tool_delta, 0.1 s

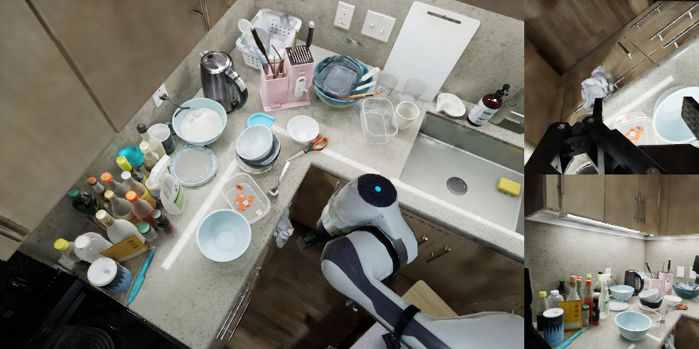R 148 867 258, -15 99 2, -89 -13 -44, 75. Camera 1331, 0 89 46, 100 0 0

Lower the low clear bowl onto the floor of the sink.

R455514551501497542496
